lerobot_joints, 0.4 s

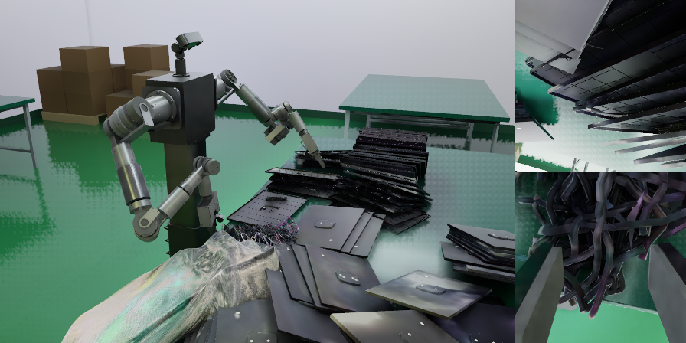R joints 125 -66 -133 -122 43 119 47, 239 -238 56, 13 3 -99, 23 -97 0, 30. L joints -131 -76 156 -115 -13 103 91, 562 227 240, 56 -3 -83, -26 94 -21, 80. Camera 944 -1677 905, -32 88 -34, 94 34 0
{"right_j1.pos": 124.6, "right_j2.pos": -66.1, "right_j3.pos": -133.2, "right_j4.pos": -121.9, "right_j5.pos": 42.7, "right_j6.pos": 118.6, "right_j7.pos": 47.0, "right_grip.pos": 38, "left_j1.pos": -130.7, "left_j2.pos": -75.6, "left_j3.pos": 155.8, "left_j4.pos": -115.4, "left_j5.pos": -12.7, "left_j6.pos": 103.0, "left_j7.pos": 91.2, "left_grip.pos": 100}

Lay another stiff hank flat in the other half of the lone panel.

{"right_j1.pos": 124.2, "right_j2.pos": -64.5, "right_j3.pos": -136.0, "right_j4.pos": -119.1, "right_j5.pos": 42.1, "right_j6.pos": 113.8, "right_j7.pos": 43.4, "right_grip.pos": 37, "left_j1.pos": -129.7, "left_j2.pos": -76.6, "left_j3.pos": 154.7, "left_j4.pos": -115.4, "left_j5.pos": -12.2, "left_j6.pos": 103.5, "left_j7.pos": 106.0, "left_grip.pos": 100}
